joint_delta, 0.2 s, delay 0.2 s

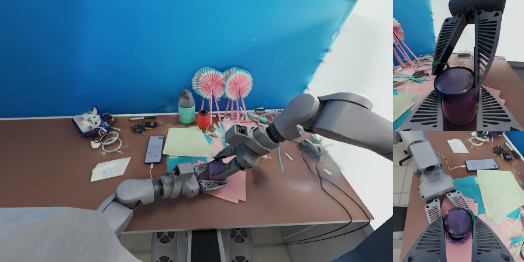R joints -58 -66 -29 -145 24 -59 48, 187 -52 102, 7 54 -84, 99 -11 1, 67. L joints 99 22 12 -110 -1 -2 -48, 188 -68 48, 36 -89 -29, -93 -37 1, 83. Base. Head 0 47. Camera -113 26 627, 68 0 -74, 0 -100 0

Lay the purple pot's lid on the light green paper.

R504500511490510484507494 L500500500500500500500460 E500500
